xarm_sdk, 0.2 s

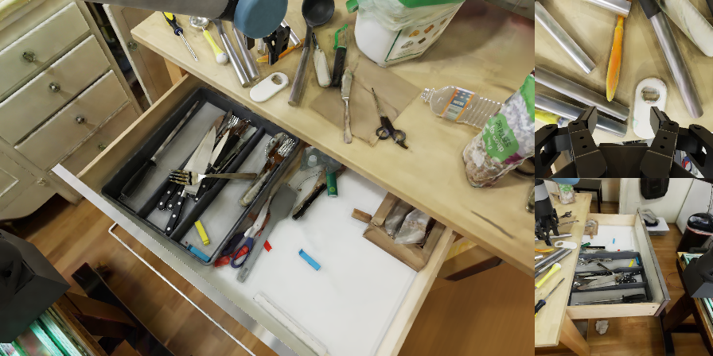R 682 -69 292, 0 0 -100, -5 -100 0, 60. Camera 241 -459 833, 35 29 -89, 65 -76 0
arm.set_servo_cartesian([682.2, -68.5, 292.4, 179.9, -0.1, -3.0])
arm.set_gripper_position(596)

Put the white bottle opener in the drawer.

arm.set_servo_cartesian([679.0, -107.8, 292.4, 179.9, -0.1, -13.6])
arm.set_gripper_position(597)
